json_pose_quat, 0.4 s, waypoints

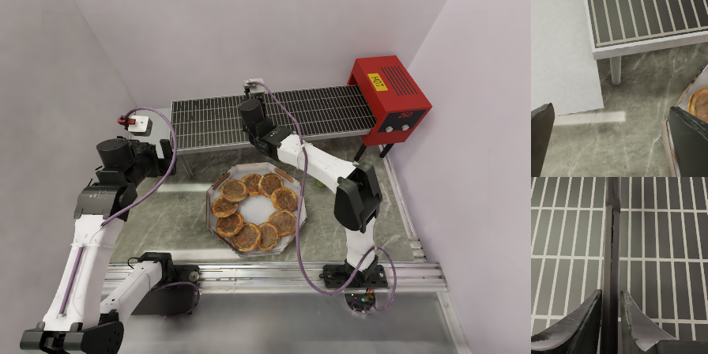R 474 36 268, 94 16 -29, 17 -99 -1, 14. L 286 296 288, 90 -3 -43, -3 -100 0, 81. Camera -121 -3 856, 51 -1 -86, -1 -100 1
{"right": {"position": [0.474, 0.036, 0.268], "rotation": [0.054, -0.800, -0.064, -0.594], "gripper": 0.014}, "left": {"position": [0.286, 0.296, 0.288], "rotation": [0.011, 0.847, -0.014, 0.532], "gripper": 0.081}}

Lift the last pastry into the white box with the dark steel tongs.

{"right": {"position": [0.477, 0.026, 0.258], "rotation": [0.037, -0.805, -0.059, -0.589], "gripper": 0.000}, "left": {"position": [0.285, 0.295, 0.288], "rotation": [0.010, 0.847, -0.013, 0.531]}}
